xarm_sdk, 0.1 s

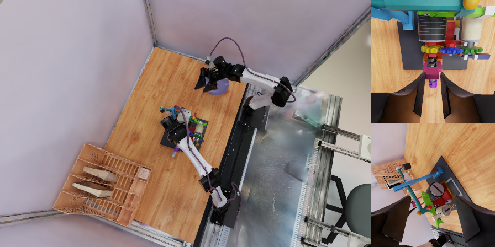R 327 -271 197, 75 31 -59, -48 -37 -79, 83. L 349 15 178, 1 -50 -87, -100 -2 0, 24. Camera 214 303 1349, 10 -28 -95, -94 -34 0
right.set_servo_cartesian([327.2, -271.2, 197.5, -126.7, -7.5, -62.1])
right.set_gripper_position(839)
left.set_servo_cartesian([349.2, 14.9, 178.0, 180.0, -29.9, -88.8])
left.set_gripper_position(241)

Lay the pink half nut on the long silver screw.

right.set_servo_cartesian([327.2, -271.2, 197.5, -126.6, -7.4, -62.2])
right.set_gripper_position(846)
left.set_servo_cartesian([349.8, 14.1, 169.2, 180.1, -29.7, -88.9])
left.set_gripper_position(0)
